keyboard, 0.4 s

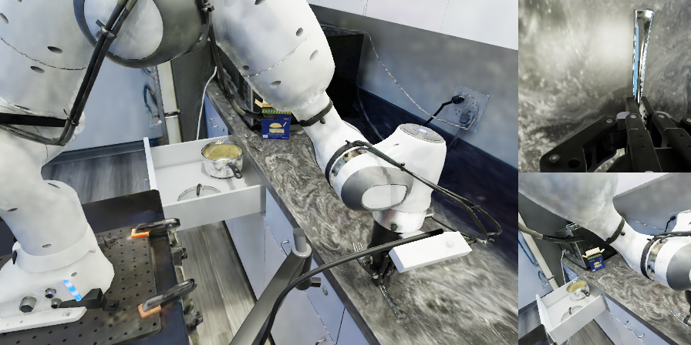R 254 569 464, 0 100 0, -96 0 -27, 8. Camera 582, 0 54 84, 100 0 0

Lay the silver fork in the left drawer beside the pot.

> r31 x8
